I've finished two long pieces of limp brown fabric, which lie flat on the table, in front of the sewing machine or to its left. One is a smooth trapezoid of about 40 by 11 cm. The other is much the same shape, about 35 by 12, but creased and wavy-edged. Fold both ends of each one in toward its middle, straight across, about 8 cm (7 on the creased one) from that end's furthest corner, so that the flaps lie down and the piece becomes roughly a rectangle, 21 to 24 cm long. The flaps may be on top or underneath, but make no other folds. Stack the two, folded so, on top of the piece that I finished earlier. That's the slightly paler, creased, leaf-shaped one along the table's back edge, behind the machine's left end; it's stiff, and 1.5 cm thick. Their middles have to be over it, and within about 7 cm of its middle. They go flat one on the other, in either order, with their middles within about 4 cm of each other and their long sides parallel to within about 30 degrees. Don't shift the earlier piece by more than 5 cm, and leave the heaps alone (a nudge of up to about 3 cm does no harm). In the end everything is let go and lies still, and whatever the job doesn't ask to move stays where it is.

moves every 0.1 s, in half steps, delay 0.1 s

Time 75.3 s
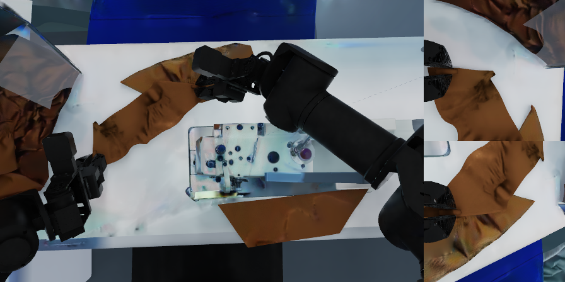C583 R494709309447584514521496598009e570611239 L431710264491588546599503514009e390632170

R492472497503500490492 L505468507
R492472497503502492492 L505466509500504502493
R494474497503502492492 L505470507498504502493
R498474500503502494492 L505470511
R500472500500502496492 L507470513500504502493
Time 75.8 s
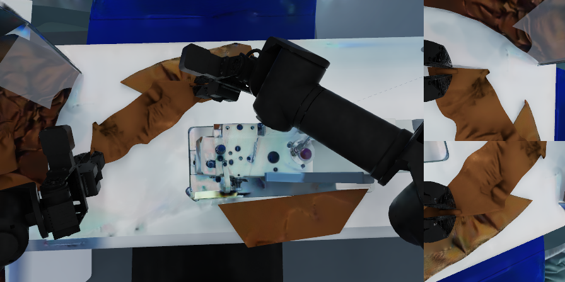C583 R493704308455587517522492597009e571605241 L432703265491589544599504512009e390631174

R504470502 L509470513
R504470504500502496492 L509470513500504500493
R504470502500504496492 L511472511498506500493
R502470502500504496492 L509472511
R502470502 L509472511500504502493
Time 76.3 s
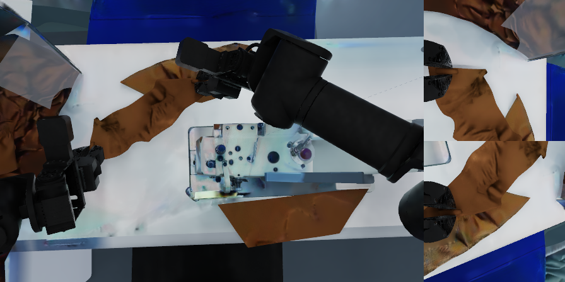C583 R495697309459589518524492597009e573601242 L434695268492590543599505509009e389630178

R502478502 L505482507
R506482505500502500492 L509484511500504500493e492486519
R512482505498504498492 L512484515500506500493e493486525
R511476507498506498492 L510480521
R511474509 L512480519500506500493
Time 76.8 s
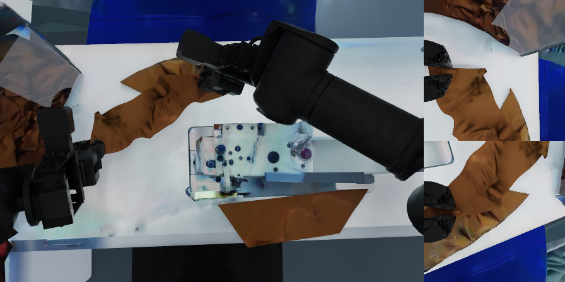C583 R497693310461590519526492596009e574598243 L436690271492590544600506506009e389628183

R511476509500504500492 L514480520
R513478507 L514480520500504500493
R511476507500504500492 L516480520500506500493e497484530
R508484505 L511488511e492480521
R507490507500504500492 L506494515
